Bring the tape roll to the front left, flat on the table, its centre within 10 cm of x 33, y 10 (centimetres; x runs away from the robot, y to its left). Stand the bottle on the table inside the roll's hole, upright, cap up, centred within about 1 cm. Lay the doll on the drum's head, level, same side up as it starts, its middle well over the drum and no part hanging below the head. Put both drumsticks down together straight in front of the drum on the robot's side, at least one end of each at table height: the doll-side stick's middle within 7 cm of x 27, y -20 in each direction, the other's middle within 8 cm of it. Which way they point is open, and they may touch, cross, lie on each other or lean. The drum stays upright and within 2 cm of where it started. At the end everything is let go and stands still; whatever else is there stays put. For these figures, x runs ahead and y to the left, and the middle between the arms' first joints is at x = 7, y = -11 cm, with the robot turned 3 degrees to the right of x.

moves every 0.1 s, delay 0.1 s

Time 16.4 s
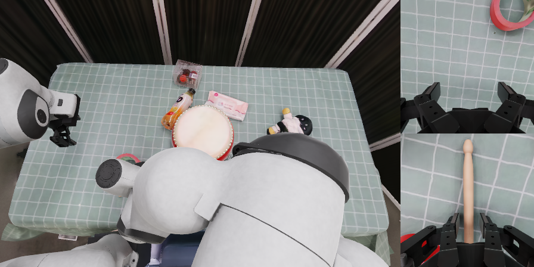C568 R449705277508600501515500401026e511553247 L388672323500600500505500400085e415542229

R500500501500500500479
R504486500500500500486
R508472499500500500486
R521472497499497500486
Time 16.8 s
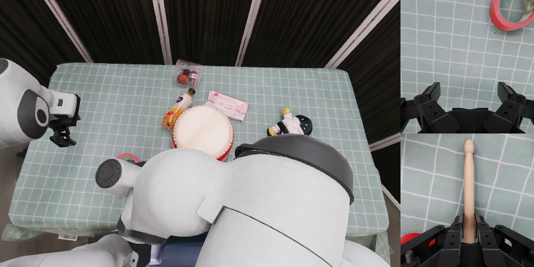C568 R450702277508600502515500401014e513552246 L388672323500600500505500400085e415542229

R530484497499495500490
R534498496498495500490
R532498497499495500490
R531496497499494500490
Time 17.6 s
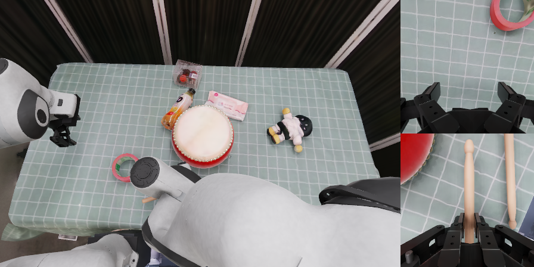C568 R475696275509600500530497405014e529544233 L388672323500600500505500400085e415542229

R532503496499494501490
R519501499499497501490
R516503500500498500490
R514505499500497500490
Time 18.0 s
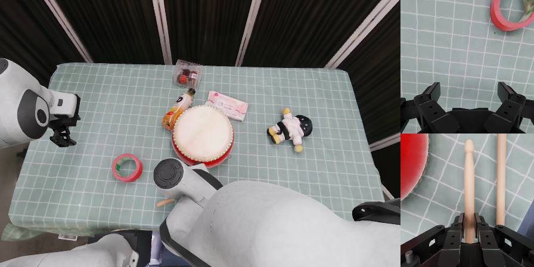C568 R486697273509600499536496407014e534543230 L388672323500600500505500400085e415542229

R519507498499497500490
R512504500
R504505501
R500507501
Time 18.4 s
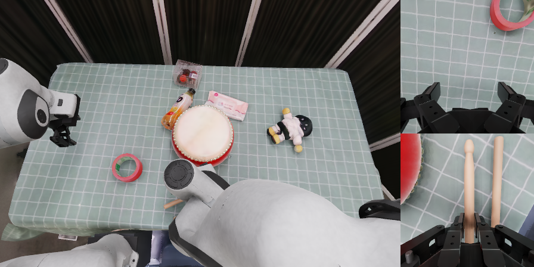C568 R491699273509600498539495408014e534543231 L388672323500600500505500400085e415542229

R502511500
R502510500
R501508501
R501507501
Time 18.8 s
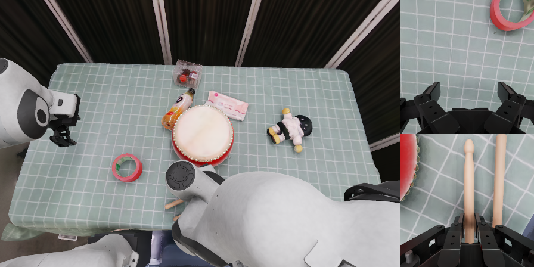C568 R492702273509600498539495408014e531544235 L388672323500600500505500400085e415542229

R501508501
R501506501
R500503501
hold
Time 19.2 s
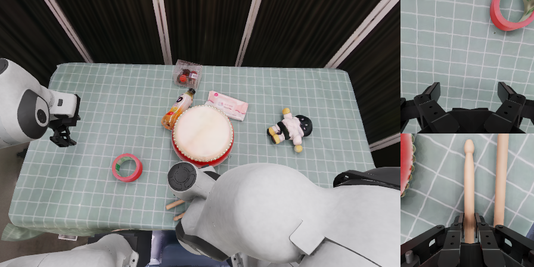C568 R493705273509600498539495408014e530545238 L388672323500600500505500400085e415542229

hold
hold
R500500500500500500528 L510501505500498501500
R500500500500500500528 L520503511499497501500
R501485501500500500527 L526504515498496501500
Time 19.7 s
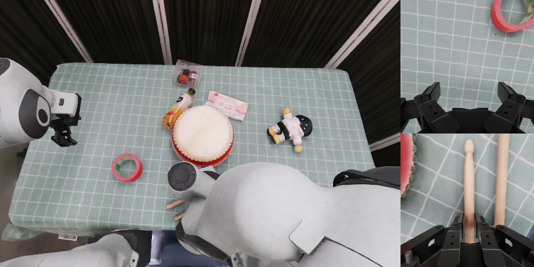C568 R492705273509600498539495408020e531544236 L391672323500600499507499400085e415542230

R502470501500500500517 L522505514498495501500
R502466500500500499508 L514502509498496501500
R509470499498500499500 L515502508498495501500
R516475503496500500500 L517502509497494501500
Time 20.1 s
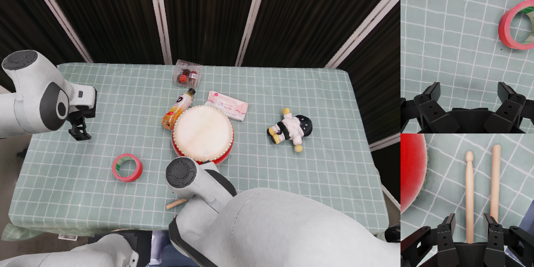C568 R493694274510600499539495408042e539542224 L399673328499600496513497401085e417543235

R517475506496500501500 L516503510498495501500
R521478505496500501500 L519503511497494501500
R525485505494500500500 L521503512497492502500
R532489509494501500500 L526504514496492502500
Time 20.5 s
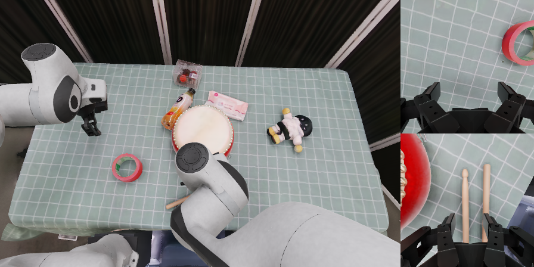C568 R501685276509599493538490408042e549542215 L406675332498600492522493403085e418544241

R532490511495501500500 L526505515496492502500
R532495509495500500500 L523504513496492502500
R533498510495500501500 L523503515497492502500
R533499512496500501500 L526503515497492502500
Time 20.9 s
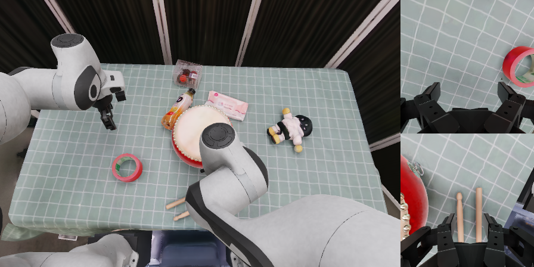C568 R514682280509598485537483409042e553543212 L417677338496599487533489406085e420546249

R532499512497500500500 L525504514496491501500
R531500512497500500500 L525504514496491501500
R531500514 L524503514496492501500
R531500516498500501500 L525503514496492502500
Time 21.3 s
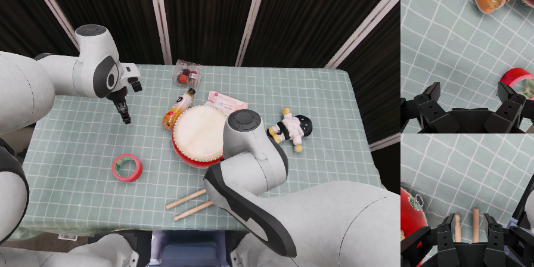C568 R528682285508598481537479409042e553543213 L427678343496598481544485412085e422550257

R530500517 L526504514496492502500
R529500518499501501500 L525504515496492502500
R529500520 L525504514496491501500
R527500521501500501500 L524503514496491501500
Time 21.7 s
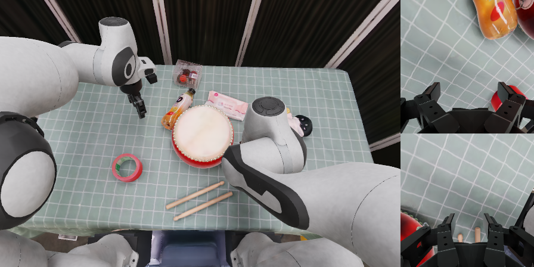C568 R540682292507598480535478409042e553542217 L438680349496597475555481419085e426554265

R526501522502500501500 L525503515497492502500
R525501523503500502500 L526503515496492502500
R525501524503500502500 L527503515496492502500
R523500525504500502500 L524503515496492501500
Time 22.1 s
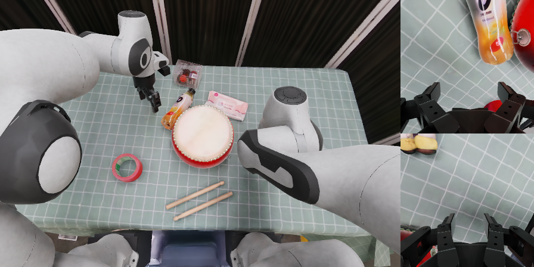C568 R552682301505598483535482408042e552542223 L448682354497595470565479427085e429560272

R521501526504501501500 L524503515497492501500
R521501526504501502500 L526503513496492502500
R521501527504500502500 L526503514496492502500
R520501528505500502500 L526504515496492502500
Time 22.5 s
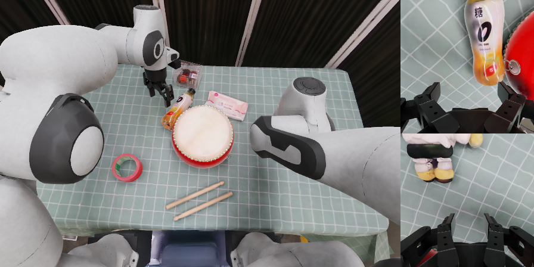C568 R561682312504599489534488407042e552542230 L458684359498593464573477436085e433567280

R519501528506500502500 L525504515496491501500
R511501516503500502500 L514501509498495501500
R510501514503500502500 L513500508498497501500
R509501515503500502500 L513500507498496501500
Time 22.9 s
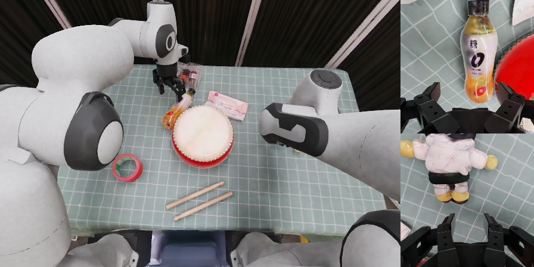C568 R569682321502600495534495406042e551543237 L467685364500592460580476445085e437576286

R513501518504500501500 L517502510498496501500
R508502510 L511503507
R503502507 L507500504
R503502507 L506498504500498500500
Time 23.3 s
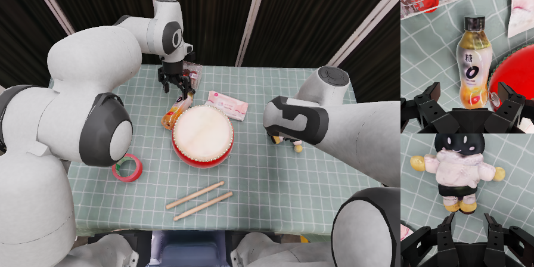C568 R573683326501600499534498406042e551544241 L471686367501591458582475448085e439580289

R506502509 L508500504
R506502508501500501500 L508501504
R504501506 L507501503
R503501506 L506499503499499500500
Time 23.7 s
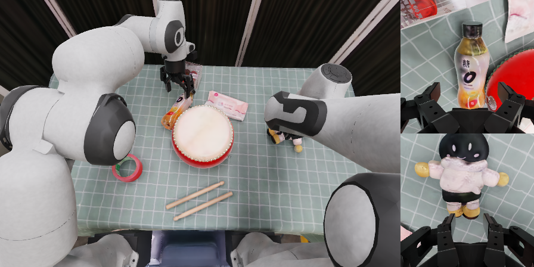C568 R575683329501600499534499406042e550545244 L474686368501591458582475449085e439582290

R503502506 L506500503
R503502506 L506501504
R501501503 L504500502
L502499500
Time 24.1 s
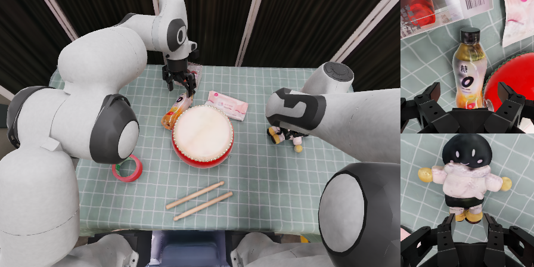C568 R577684331501600500534500406042e550545246 L476687370502590457583475450085e440584291

hold
hold
hold
hold
hold
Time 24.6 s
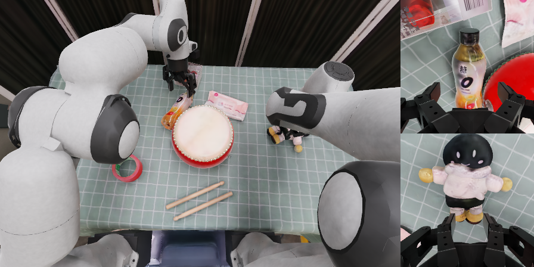C568 R577684331501600500534500406042e550546246 L476687370502591458583475450085e440584291

hold
hold
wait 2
R499513501500501500540 L501510496
R498527502500501500540 L503521492500501501500
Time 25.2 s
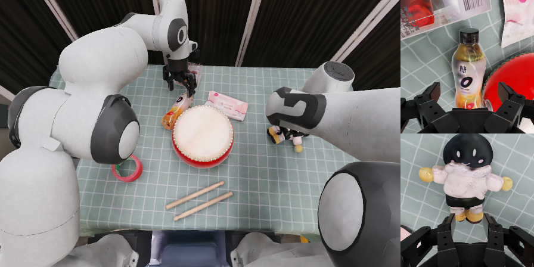C568 R577684331500600500534500406044e549546247 L476687369502590457583475450085e440584291

R499535503501501500539 L503527490
R500529503501500500529 L502522493
R501518503501500500520 L499514496
R502508502500500500510 L498506498
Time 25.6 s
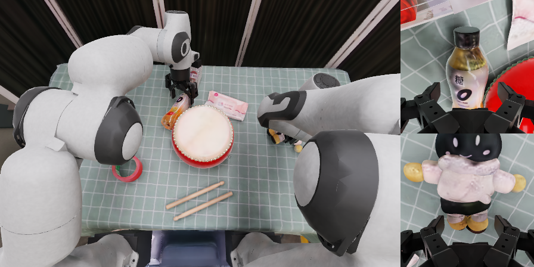C568 R576695331500600500533500406079e547549257 L477696366501590457583475449085e442585291

R501510502 L500507497
R501511502 L501507497
R502512501 L501508497
R502511501 L501507497
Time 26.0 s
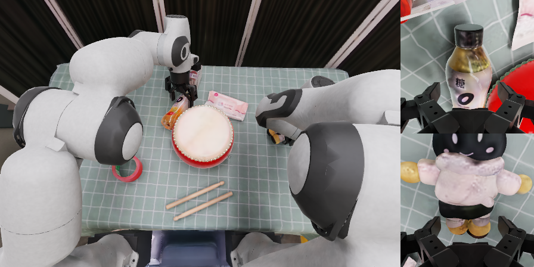C568 R576699331500600500533500406085e546551260 L477698364500590457583476449085e442585291

R501508502 L500506498
R501507502 L500507498
R501509501 L501507498
R501508501 L501506499
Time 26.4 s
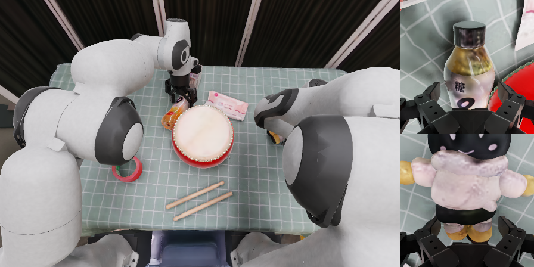C568 R576702331500600500533500406085e546553263 L477701363500590457583476449085e442585291

R501505501 L501503500
R501501502
hold
hold
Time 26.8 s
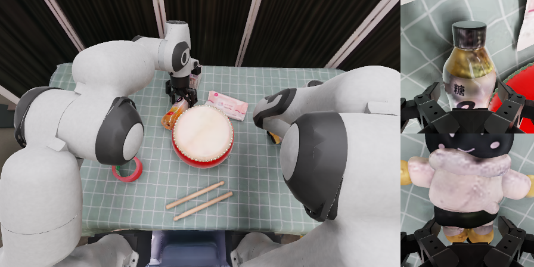C568 R576704331500600500533500406085e546554265 L477702363500590457583476449085e442585291

hold
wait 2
R501501500500500500460 L501501500500501499460
R501501500500500500460 L501501500500501499460
R501501500500500500460 L500501500500500500460
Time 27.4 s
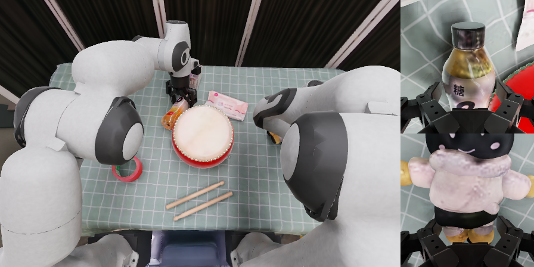C568 R576704331500600500533500406075e546554264 L477702363501591458582475449077e442585291

R500500500500500500460 L500500500500500500460
R498482499500500500460 L493483503501500500460
R495464499500500500460 L487467506501501499460
R484449497500500500460 L482456500505503494460
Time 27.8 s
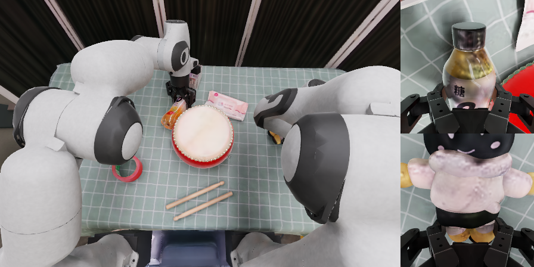C568 R576698332500600500533500406063e547551259 L475698364502591459582475448061e440581289

R475449494 L482459489508505489490
R474462494 L487476480509505488490
R476469496 L489486478508504490490
R482476496 L493489485507504491490
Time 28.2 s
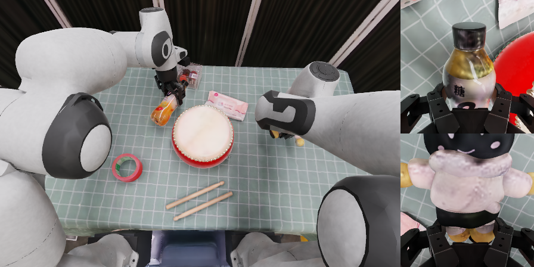C568 R567682331500600500533500406063e549545243 L469686361511594467575470441061e433568280

R479476495 L491486482508504489490
R475475495 L486484477510505487490
R484484497 L489489483507503491490
R483487497 L490491481507503492490
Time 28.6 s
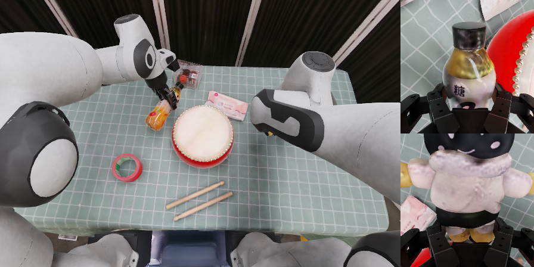C568 R558673330500600500533500406063e551543233 L465681354524594478566467433061e428558270

R480488496 L493490482508506489490
R468482495 L486486475511506485490
R466482494 L479486470511506486490
R470489494 L484487475512505486490
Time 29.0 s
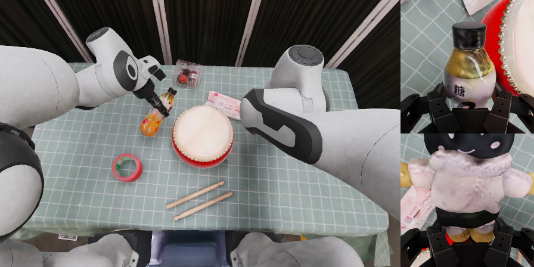C568 R548667328500600500533500406063e551542228 L459678346538591486555466424061e424551259

R469492495 L488489474511506486490
R466493495 L486488474511506485490
R466493495 L484488474511506485490
R466495495 L485487475511506485490
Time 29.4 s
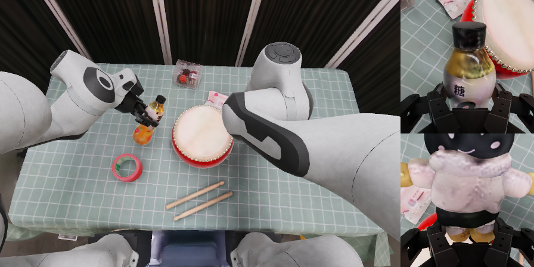C568 R534664327500600500533500406063e550542225 L453674335555583496541469414061e421546247

R466497495 L485488474511506486490
R466497495 L485487475511505486490
R466498495 L485487474511505486490
R466498496 L485487474511506485490
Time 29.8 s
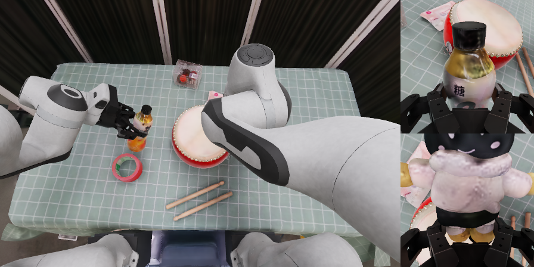C568 R520663325500600500533500406063e549542225 L446670325570571502528476407061e419544239

R466498496 L485487475512506485490
R466498496 L484487475512506485490
R467499496 L484488474511506486490
R466500496 L485487474510506486490
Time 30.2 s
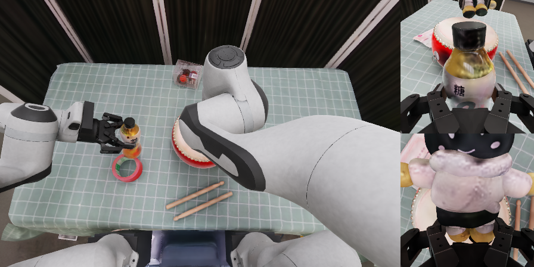C568 R506663323500600500533500406063e546542227 L440666315584554506515487402061e415543236

R467501496 L484488475510505487490
R480500498 L490493485506503492490
R483501499 L492495486504502495490
R484502499 L494494487504503495490
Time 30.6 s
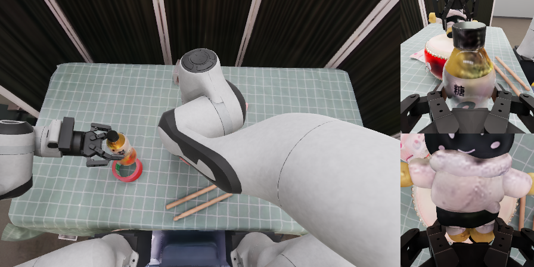C568 R495663321500600500533500406063e542542230 L434663306591541506509496400061e412543236

R478503498 L491493484504503494490
R485503499 L491496488502501496490
R495505501 L496498493
R498507501 L499500495
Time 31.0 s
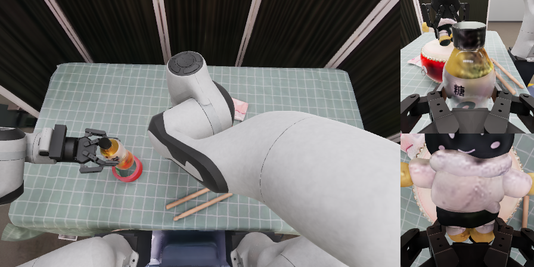C568 R489665321500600500533500406063e540542232 L431662301593536505506499400061e410544236

R496509500 L497501494
R495507500 L497501494
R496505499 L497500495
R497505499 L498500495
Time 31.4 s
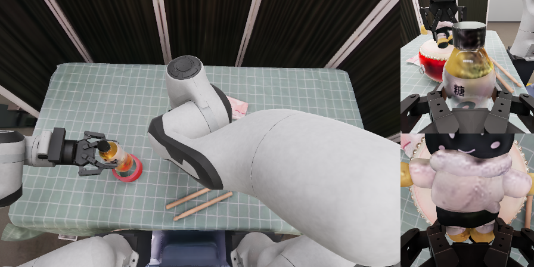C568 R488668321500600500533500406063e539543234 L430664300593536505506499400061e410544237

R497506500 L498501495
R497505500 L499500496
R498502500 L500499498
L500497500
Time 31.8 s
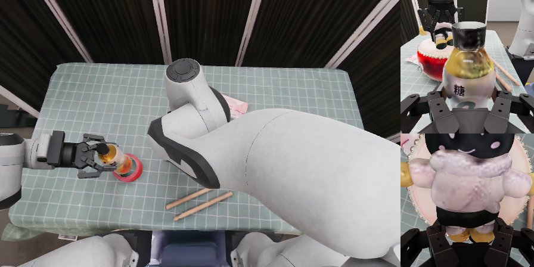C568 R487670321500600500533500406063e538543235 L429665298593536505506499400061e409544237

L500497500
L500497500
L500497499
L500498499
hold
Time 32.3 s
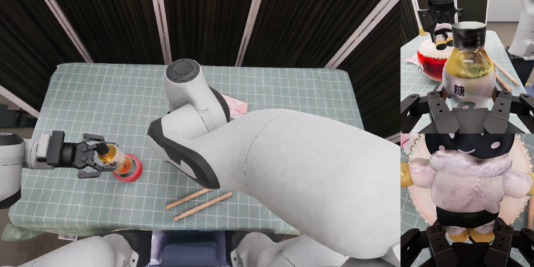C568 R487670321500600500533500406063e538543235 L429664298593536505506499400061e409544237

hold
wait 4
R500500500500500500522 L501506500
R500500500500500500522 L501512500
R500485500500500500522 L501516501
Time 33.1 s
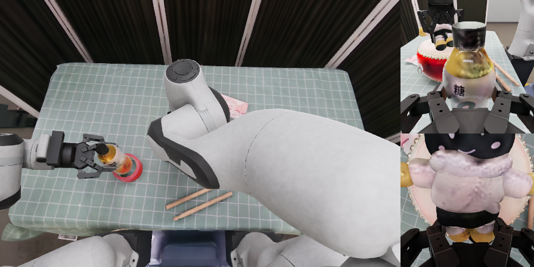C568 R487670321500600500533500406067e538543235 L429665298593536505506500400061e409544238

R501468502500500500514 L502516502
R502463501 L501510503
R510466501 L501511502
R516472502 L500513501
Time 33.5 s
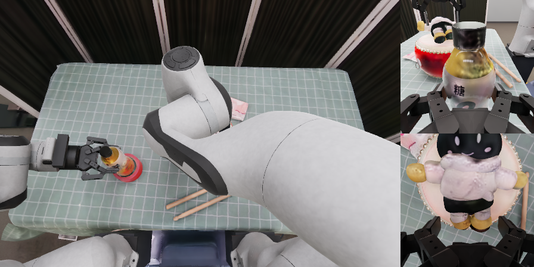C568 R487660320500600500533500406085e541542230 L429670298593535505506499400061e407546243

R516476504 L501512501
R522484503 L501512502
R529496503 L501512503
R538498506 L500516502
